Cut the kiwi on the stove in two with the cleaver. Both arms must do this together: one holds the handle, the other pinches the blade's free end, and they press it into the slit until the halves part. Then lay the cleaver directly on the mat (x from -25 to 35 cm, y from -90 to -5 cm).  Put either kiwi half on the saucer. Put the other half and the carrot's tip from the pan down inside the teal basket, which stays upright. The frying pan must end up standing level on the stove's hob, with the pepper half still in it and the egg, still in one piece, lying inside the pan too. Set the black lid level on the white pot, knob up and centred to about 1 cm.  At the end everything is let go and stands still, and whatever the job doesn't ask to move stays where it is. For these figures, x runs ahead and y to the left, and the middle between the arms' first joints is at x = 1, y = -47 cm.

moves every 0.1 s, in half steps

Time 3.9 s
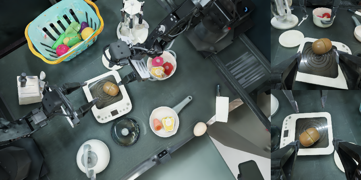C580 R483644287431563465458504591062 L464649276578534553558492419062

R527502497506498499500 L505492494490500500500
R555504496511496498500 L509484487480502503500
R600502489521488498494 L515470483478502506500
R632502482527482497494 L523460482479502509500
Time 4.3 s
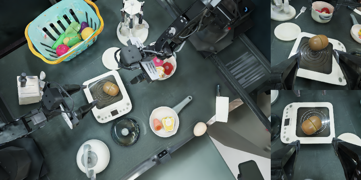C580 R494646288433568469455496589059 L464649274576544548559482422062

R652506482530476492492 L526456482482498511500
R658508484533474489495 L523456485485496514500
R657510488535470486494 L522458484488494516495
R657510488535466483500 L521458485493490517495
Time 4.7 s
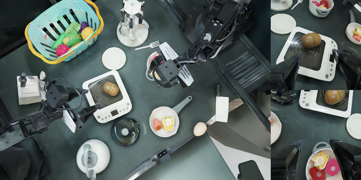C580 R521648285443578474440482578050 L467645270569557544565477427059

R657512491537460480494 L522458487497486518495
R657514491541458478500 L522458487499482519500
R659514489546454474495 L520462490505478516500
R657508485548454471500 L520462493513478517500
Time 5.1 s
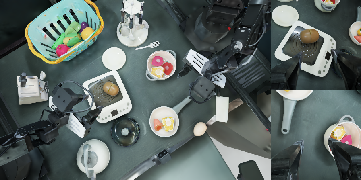C580 R546651284459589482421475556045 L468642266557567548575480437055

R655508484554454467495 L520466497517476517500
R655510484558454465500 L517476497520472517500
R647510486560458465494 L516486499519476514494
R638510487562462463500 L513492502519482511494
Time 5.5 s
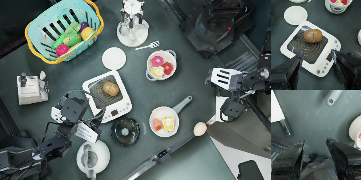C580 R575654283483598511404481519038 L470641264539568562586495450051

R609510490553472464493 L510488507514490505500
R583508491545482469495 L510484507509496501500
R545518493536494474495 L512482507506500499500
R524528495532500476500 L512482507
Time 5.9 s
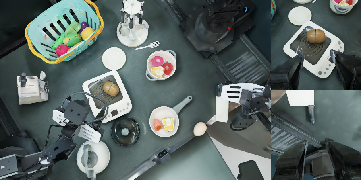C580 R588658283498593538400496505031 L470642264535567565588499453050

R509536494519502484500 L512482504
R502538494508502493500 L512484504
R503524492 L508488503
R504510495 L506492502
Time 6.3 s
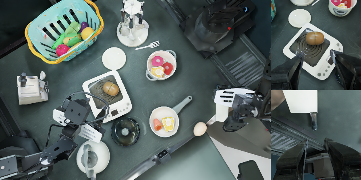C580 R588663282503590543400499507030 L471640265536566566588499453050

L503496502
hold
hold
hold
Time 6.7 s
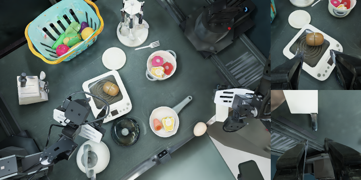C580 R588664282503590543400500507030 L471640265536566566588499453050

R502518501
R502536501498500499500
R500548503
R500550503
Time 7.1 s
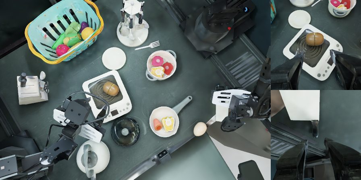C580 R589669282503591542400500507030 L471640265536566566588499453050

R499544502
R499540502
R498526503
R498514503
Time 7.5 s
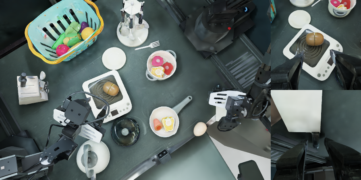C580 R589675282503591542400500507030 L471640265536566566588499453050

R498504503
hold
hold
hold
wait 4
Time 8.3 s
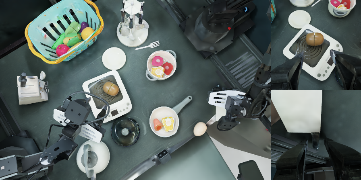C580 R589675282503590543400500507030 L471640265536565566588499453050

R500500500500502500470
R501500498500502500470
R500500500500500500484
R498500499500500500488
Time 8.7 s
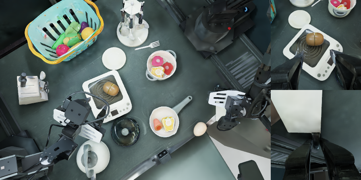C580 R589675282503590543400500507013 L471640265536565566588499453050

R500498500500500500488
R500498500500500500488
R500476497
R500452500
R501440496
R501438488
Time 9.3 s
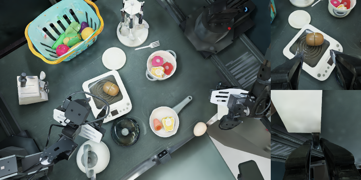C580 R589671284503589544400500507013 L471640265536565566588499453050

R501458488
R500476490
R501486488
R501488488
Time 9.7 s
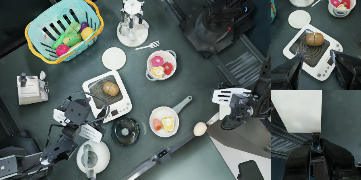C580 R589667284503589545400500506013 L471640265536565566588499453050

R501488488
R501488488
R501492491
R502496494
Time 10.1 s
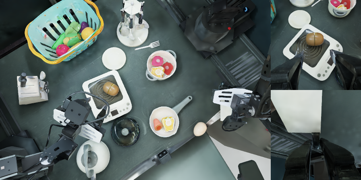C580 R589666282503590543400501507013 L471640265536565566588499453050

hold
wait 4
R475488507505502511490
R451478516509502521490
R411458527516502536490
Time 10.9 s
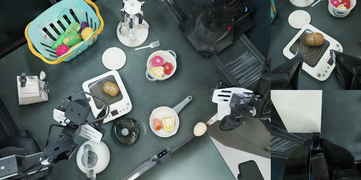C580 R586664283499590545400495508013 L471640265536565566588499453050

R384446537522504548490
R367436544524504555490
R361434545526504559490
R359432543526504559490
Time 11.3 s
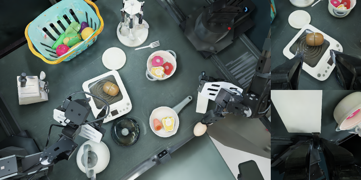C580 R561653291471576558408460507013 L471640265536565566588499453050

R359430543525504560490
R359430543525504560490
R360430546527504562490
R360432546530504561490
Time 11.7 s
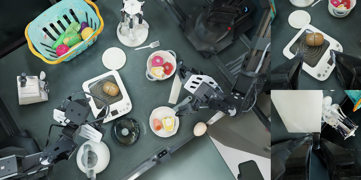C580 R540642297452557567425434503013 L471640265536565566588499453050

R360436549531504562490
R365440550534504562490
R367442547534504562490
R390456539532504555490
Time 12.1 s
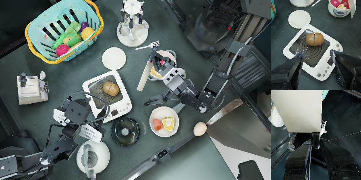C580 R515630305440525576454411493013 L471640265536565566588499453050

R412468530527502547490
R438494507522500538490
R454514489518498530490
R438522460513498519490
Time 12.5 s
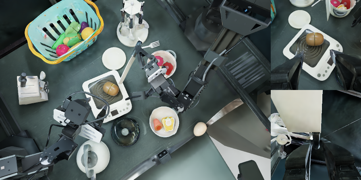C580 R501628307438500579477404483013 L471640265536565566588499453050

R416522439509498511490
R418524443505498506490
R433528453
R460536471
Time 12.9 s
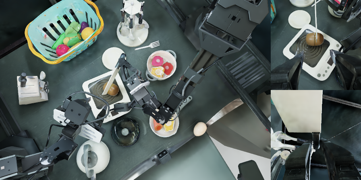C580 R490632300439497579480404481013 L471640265536565566588499453050

R483542483
R494530491
R496514495
R498506496
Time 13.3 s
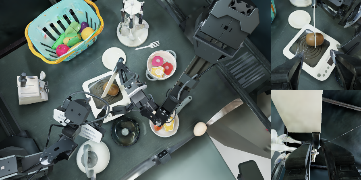C580 R488637298438497579480404480013 L471640265536565566588499453050

R500504497
hold
hold
hold
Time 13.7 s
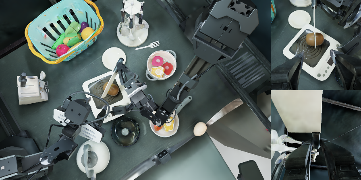C580 R488638298438496579480404480013 L471640265536565566588499453050

hold
hold
hold
hold
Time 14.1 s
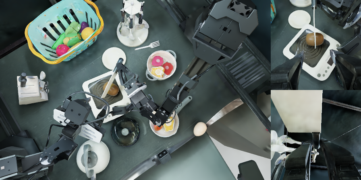C580 R487638298438496578481404480013 L471640265536565566588499453050

L505512511502500501487
R500500497500500503490 L509522521502502501487
L512530531502502501482
L510530537500502500488
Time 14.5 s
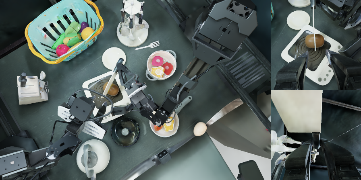C580 R487638298438495578482404479013 L473643267537565566587500451033

L509526531500500500487
L510524527500500500492
L505514516
L501506508
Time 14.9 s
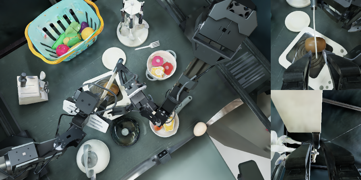C580 R487638298438495578482404479013 L475647272537565566587500451020

L498500506500498500480
L498500503500498500480
L498500503500498500492
hold
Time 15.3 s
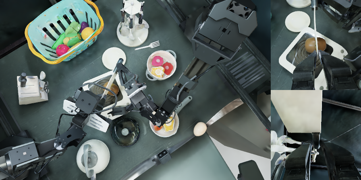C580 R487638298438495578482404479013 L475647272537565566587500451001

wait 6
R499510502 L496508502
R499518502 L495516504
R497522500 L496522502
R498526499 L494524501
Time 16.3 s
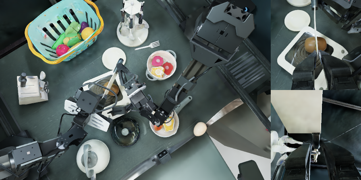C580 R487640298439494579483404479013 L475649272537565566588499452001

R500528500 L494528501
R501532498 L494530501
R501532498 L493532500
R501532498 L494532498
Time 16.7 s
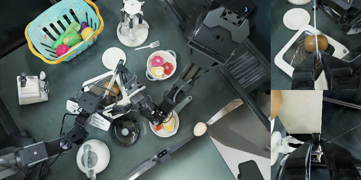C580 R487644298439494579483404479013 L475653273537565567588499452002

R499538494 L492540497
R501534496 L492536497
R501522496 L491524499
R501512496 L491514499
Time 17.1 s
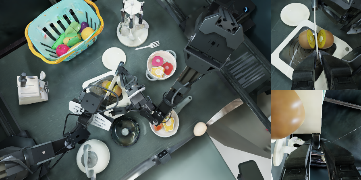C580 R487648298439494579483404479013 L475657272537565566588499452002

R501506496 L491508499
R501504496 L491506499
R501504496 L491506499
R501504496 L491506499
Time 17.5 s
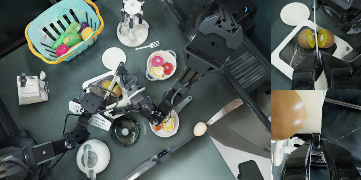C580 R487649298439494579483404480013 L475658272537565566588499452001

R502502497 L494504498
L494504498
L494504498
L494504498
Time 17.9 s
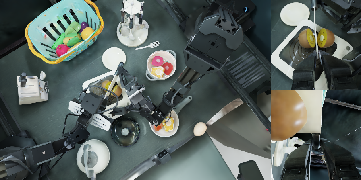C580 R487649298439494579483404480013 L475658272537565566587500451001

L496504499
L496504499
L497502500
L497502500
hold
L497502500500500500523
L497502500498498499523
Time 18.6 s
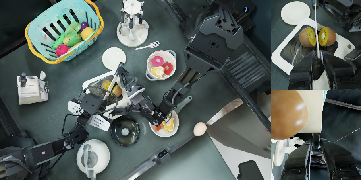C580 R487649298438495578482404480013 L473659272536565566587501451014

L502498501498498499516
R499498504 L508496499
R498498506 L511494498
R498498506 L510494497
R496498505 L510494497
R496472505 L508494499
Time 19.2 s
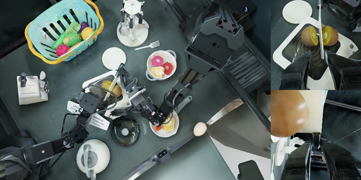C580 R488649297438495578482404479013 L473659273536566566588501452023

R496444505 L507496500
R499412504500500497490 L506496499
R499392504498498496490
R508412503498494489490
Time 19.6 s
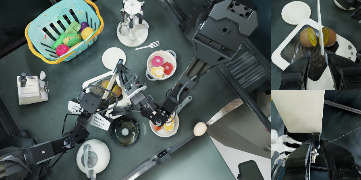C580 R487637298437497578477405478013 L474658272536566566588500452023

R516438502496490482490
R558474498495480462490 L498486503497494498500
R598496497497472446490 L498472506492488497500
R632514495496466435490 L499460514480470490506
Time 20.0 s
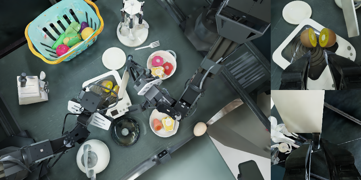C580 R496633298431512572460412475013 L474657272535567566589500454023

R646526497496466430490 L501456523467452484506
R649538502497468429490 L500460530457438478508
R651544506499468427490 L498462533453432476505
R652550505497468426490 L498466530452430477508
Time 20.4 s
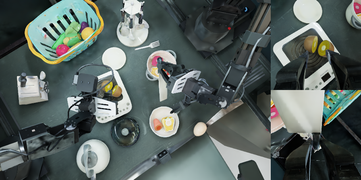C580 R522638298430544556432436464013 L475650276522578559598483485033

R651552504498468424490 L499472529451432479505
R644562506499468423490 L501478526451432479508
R638570504499468423490 L502480524451432479505
R606580503499472430490 L501484518451432479508
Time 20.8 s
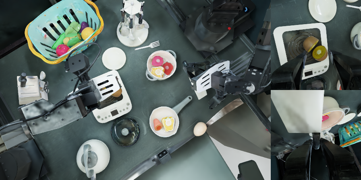C580 R550650298450576542419476446013 L475645280510592538589475537043

R580586502500474436490 L501488518451432479506
R546594501500480446490 L501494513451432479509
R520600503501484451490 L500500510451432479506
R506586505502490467490 L501506506453434480508
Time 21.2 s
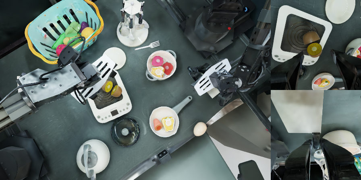C580 R558663298469588535424499435013 L476645282510598516567481572052

R502570504501496481490 L502508504455436480506
R505554504503500492490 L502516504461446482506
R504548505 L501522506468454486500
R502532507 L499530504480470490500
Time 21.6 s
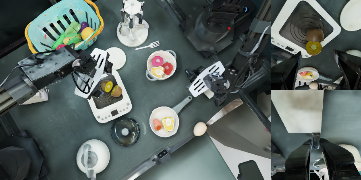C580 R558673298475591534425505434013 L476648282518598495536498593060

R502518507 L500536503492484494500
R501510506 L499528502497494498500
R501510506 L496518499
R501508506 L494508498
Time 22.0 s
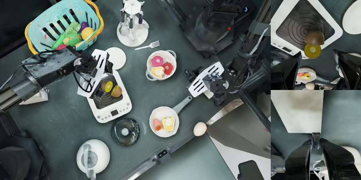C580 R558674298475590535425505434013 L477652282520598494533499595060

R501508506 L493504500
R501506506501502498517 L494504498
R500504503501500498517 L494504498
R502502501501500498514 L494504501
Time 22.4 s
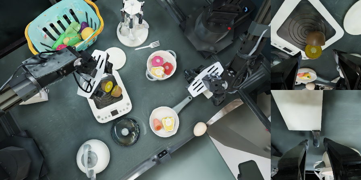C580 R558674298476590535425506434028 L477652282520598493532500595060

L494502501
hold
hold
hold
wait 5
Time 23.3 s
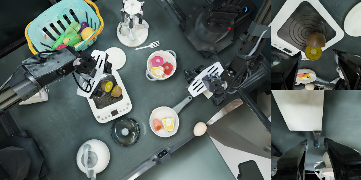C580 R558675298476590536425506434029 L476653282520598493531500595060

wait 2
L502518501501492498500
L500536500501486498500
L500546500501488498500
L501548498500492500500
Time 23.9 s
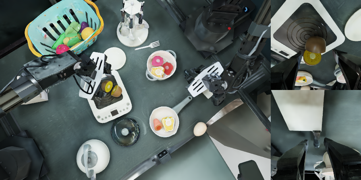C580 R558675298476590536425506434029 L476657282521598496525499597060

L501550496
L500550497
L500534497
L500522497
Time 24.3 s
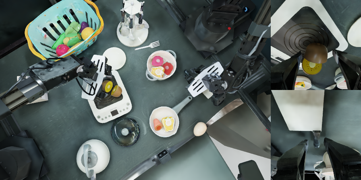C580 R558675298476590536425506434029 L476662282522598497523498597060

L499514494
L498514496
L501514496
L501512496
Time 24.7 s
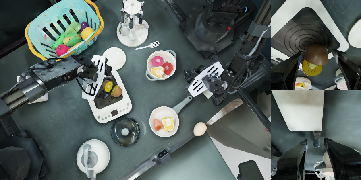C580 R558675298476590536425506434029 L476663282521598496523499597060

L500508497499502502464
L501504498500502500464
L501502498500502500477
L498502499500500500480
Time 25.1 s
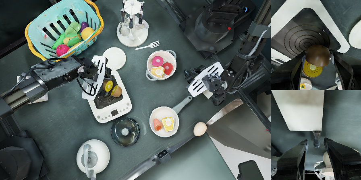C580 R558675298476590536425506434029 L476664282521598496523499597045

L498502499500500500480
L498502499500500500480
L498480499
L498456499
L500440500
L505430506
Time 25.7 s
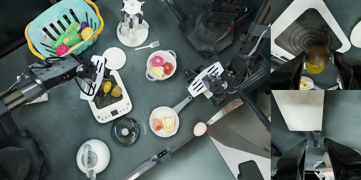C580 R558675298476590536425506434029 L475660281519598493524502597045

L509444509505500496490
L509460509505500496490
L509472509505498496490
L507474508505498496490
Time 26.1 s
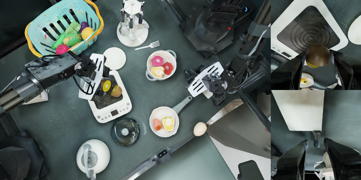C580 R558675298476590536425506434029 L475657281519598493524502597045

L509474509505500496490
L510474507505500496490
L506480505
L505488504
